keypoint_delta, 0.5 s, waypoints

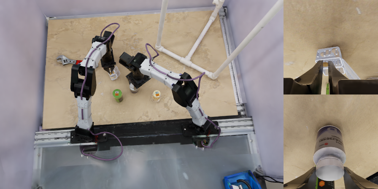R -49 1130 373, 0 100 0, 64 0 -77, 38. L -191 1182 478, -1 100 -4, 98 2 20, 9. Camera 1215, -1 96 27, 100 1 0

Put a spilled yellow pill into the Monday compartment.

R500502499526500469478500528 L501495500494501501503501502
